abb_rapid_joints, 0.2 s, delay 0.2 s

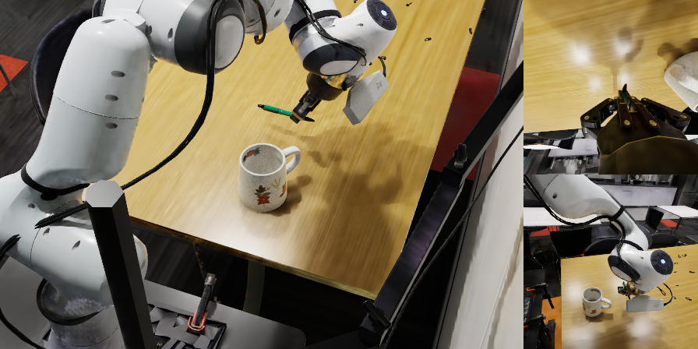R joints -13 35 -10 -102 38 124 -125, 616 -147 73, 8 43 -90, -98 22 1, 10. Camera -474 -453 1120, 64 23 -74, 33 -94 0
MoveAbsJ [-13.1,35.1,-9.6,-101.7,38.2,123.8,-124.7], vmax, fine, tool0;
g_MoveTo 9.9;

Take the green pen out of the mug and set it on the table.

MoveAbsJ [-18.4,45.2,-5.8,-91.7,43.8,120.6,-129.0], vmax, fine, tool0;
g_MoveTo 0.0;
